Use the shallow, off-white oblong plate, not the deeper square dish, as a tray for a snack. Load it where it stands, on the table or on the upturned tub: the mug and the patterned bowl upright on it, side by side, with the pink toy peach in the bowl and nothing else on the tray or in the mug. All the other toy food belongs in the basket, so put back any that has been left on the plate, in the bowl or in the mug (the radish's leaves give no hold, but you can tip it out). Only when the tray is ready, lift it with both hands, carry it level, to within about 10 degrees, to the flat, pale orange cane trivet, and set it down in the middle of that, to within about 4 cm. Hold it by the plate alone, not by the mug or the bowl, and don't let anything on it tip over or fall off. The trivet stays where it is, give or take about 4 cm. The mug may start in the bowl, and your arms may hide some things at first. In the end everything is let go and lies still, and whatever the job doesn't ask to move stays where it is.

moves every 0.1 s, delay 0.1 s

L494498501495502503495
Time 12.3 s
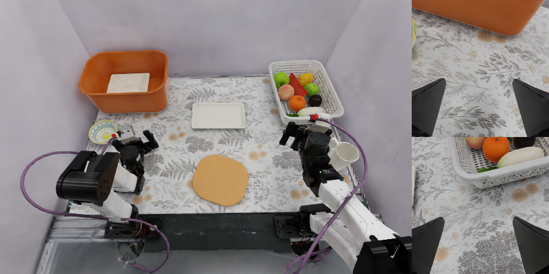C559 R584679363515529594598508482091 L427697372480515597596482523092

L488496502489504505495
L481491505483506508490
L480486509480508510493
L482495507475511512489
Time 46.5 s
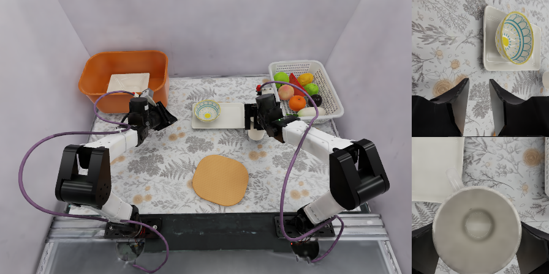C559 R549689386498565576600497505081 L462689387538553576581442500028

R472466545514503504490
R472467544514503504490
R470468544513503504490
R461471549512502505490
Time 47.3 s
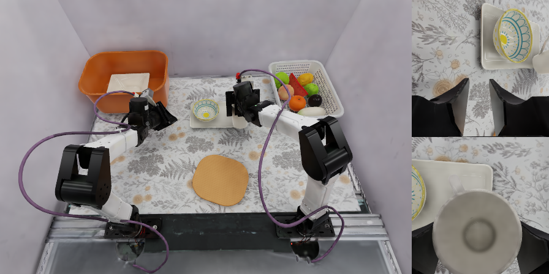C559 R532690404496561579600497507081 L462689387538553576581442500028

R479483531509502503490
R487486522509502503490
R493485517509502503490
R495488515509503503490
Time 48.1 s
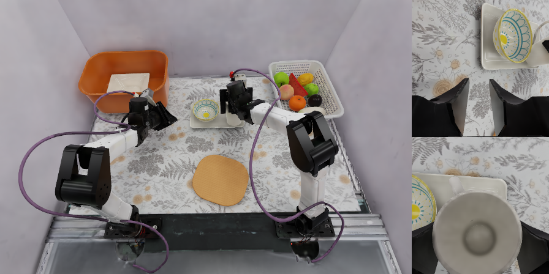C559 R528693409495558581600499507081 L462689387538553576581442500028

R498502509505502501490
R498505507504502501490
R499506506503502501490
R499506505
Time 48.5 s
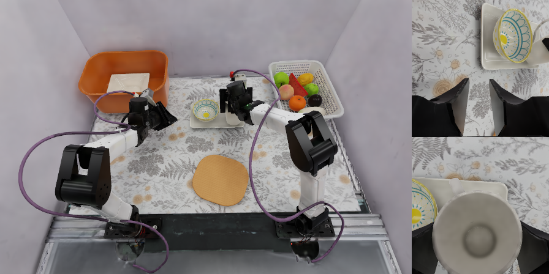C559 R528693410495556583600500506081 L462689387538553576581442500028

R499506504
R499507503
R500507503
R500507502
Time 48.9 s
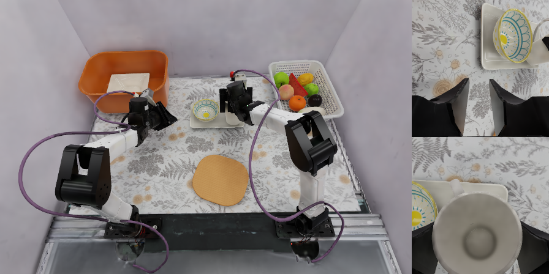C559 R527693411495555584600500506081 L462689387538553576581442500028

R500506501
R500506500
R500506498
R500506497
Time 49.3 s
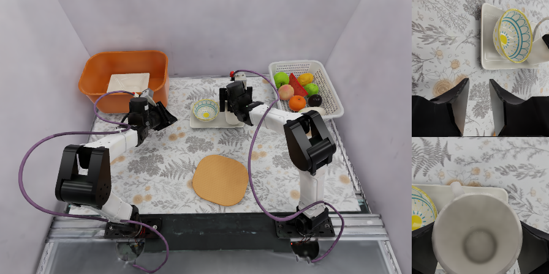C559 R527693412496553585600500505081 L462689387538553576581442500028

R501506497
R500506496
R500506496
R500506497
R500506497
R500499498499500499490
R500493500500500500490
R498491502506500500490
R496488504512500500490
R494487506518500500490
R492486506521499500490
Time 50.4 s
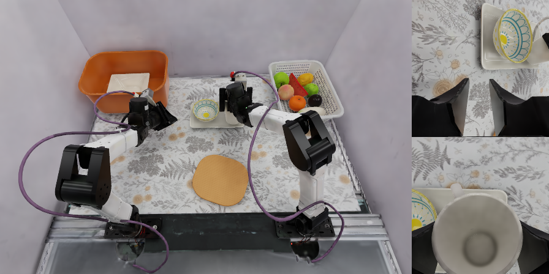C559 R527692413498547588600500503081 L462689387538553576581442500028

R491486506522498500490
R490487507522498500490
R491491507517498500490
R492495505512498500490
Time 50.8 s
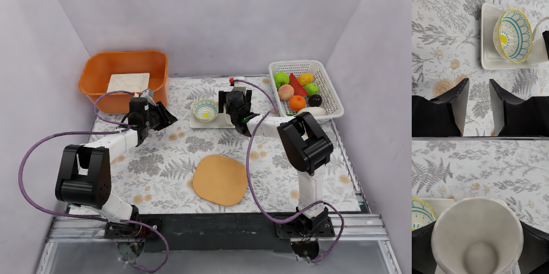C559 R526692414498529596600500502081 L462689387538553576581442500028

R493496502507497500490
R494500500504497499490
R494504499502497499490
R495504499501497499490
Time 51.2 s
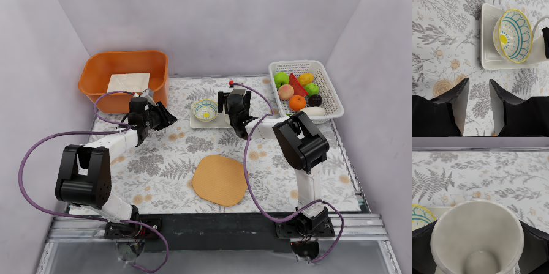C559 R526691416498524597600500502081 L462689387538553576581442500028

R495504497
R495504496499497499490
R495504496499497498490
R495504496499497498490
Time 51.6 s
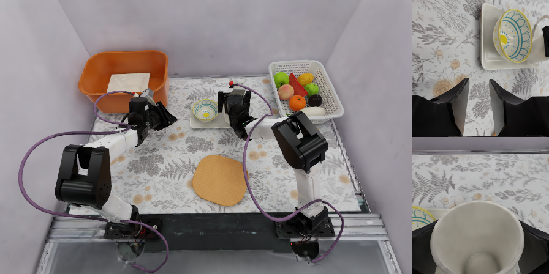C559 R526691416498523597600501502081 L462689387538553576581442500028

R495504496499497498490
R496504496499497498490
R496504497498497498490
R496504497498498499490
R497504497
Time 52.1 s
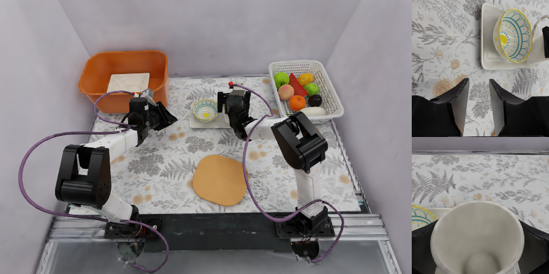C559 R525691415498523597600500503081 L462689387538553576581442500028

R497504498
R497504498
R499496499
R500487500
R500483502
R500480503
R500480507
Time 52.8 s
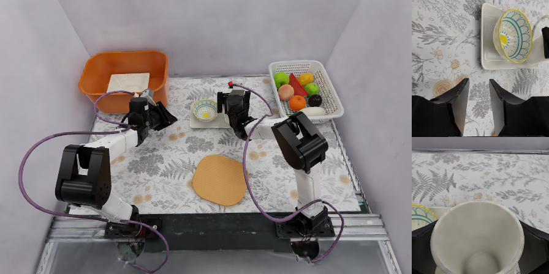C559 R525691415497525597600499503081 L462689387538553576581442500028

R500479510
R500478513
R501478512
R503477515504501502490
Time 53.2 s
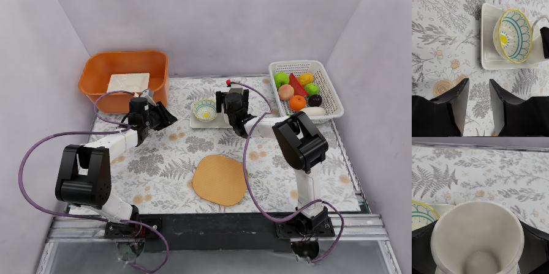C559 R524692415495529596600497506081 L462689387538553576581442500028

R504477518505502503490
R504477521505502503490
R505477520505502504490
R506477517506502504490
